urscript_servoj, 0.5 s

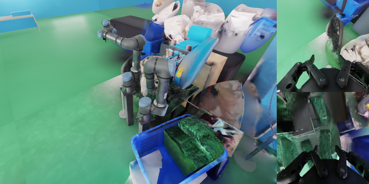R joints -46 -94 -155 -11 82 42, 336 -134 32, 20 1 -98, 2 -100 0, 67. L joints 25 -83 -93 -72 71 41, -20 796 478, 15 46 -88, 94 -35 -3, 87. Camera -424 -998 1151, 32 68 -66, 91 -42 0
servoj([-0.7946, -1.6485, -2.7117, -0.1968, 1.4328, 0.7369]) # right
rq_move(59) # right
servoj([0.4330, -1.4436, -1.6223, -1.2619, 1.2401, 0.7163]) # left
rq_move(1) # left

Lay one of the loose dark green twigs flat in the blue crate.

servoj([-0.7990, -1.7221, -2.7083, -0.1267, 1.4325, 0.7397]) # right
rq_move(61) # right
